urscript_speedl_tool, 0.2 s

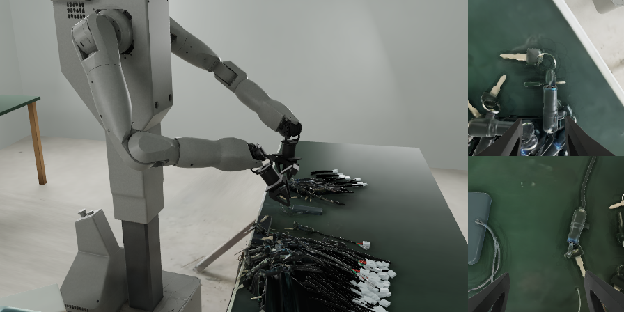R 200 778 1655, 59 80 -10, -16 0 -99, 65. L 221 803 1946, -10 99 -10, -66 1 75, 38. Camera 881, 0 34 94, 100 0 0

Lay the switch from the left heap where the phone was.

speedl(in_tool([0.000, 0.026, -0.021, 0.00, 0.01, 0.01]), a=5) # right
rq_move(69) # right
speedl(in_tool([-0.003, 0.001, 0.015, 0.00, 0.00, 0.00]), a=5) # left
rq_move(148) # left
